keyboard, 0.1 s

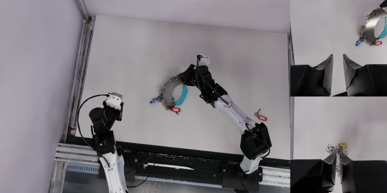R 182 1226 404, -39 59 70, 86 50 6, 1. L -117 1137 244, 34 43 84, 93 -2 -36, 19. Camera 1369, 0 97 23, 100 0 0

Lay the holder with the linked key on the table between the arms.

R> d1 f2 w1 x1
